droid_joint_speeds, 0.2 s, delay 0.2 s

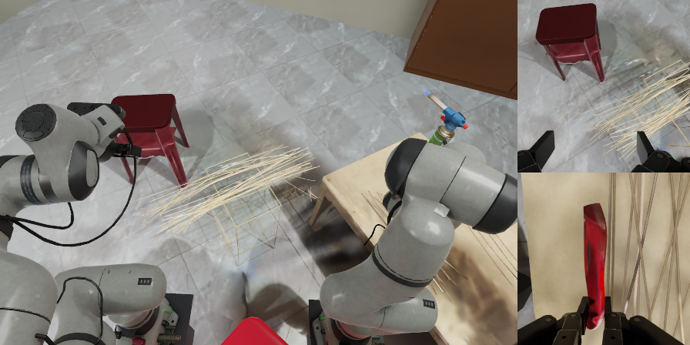R joints -5 14 -32 -159 33 168 -100, 258 -567 18, 0 -1 -100, 50 -87 1, 20. L joints 6 -63 4 -160 1 126 7, 348 362 415, 49 1 -87, 1 -100 -1, 88. Camera -176 -32 1124, 56 1 -83, 4 -100 2

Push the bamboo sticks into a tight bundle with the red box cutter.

[-0.10, 0.17, 0.00, 0.28, 0.00, -0.15, -0.06, 1.00, 0.00, 0.00, 0.00, 0.00, 0.00, 0.00, 0.00, 0.00]
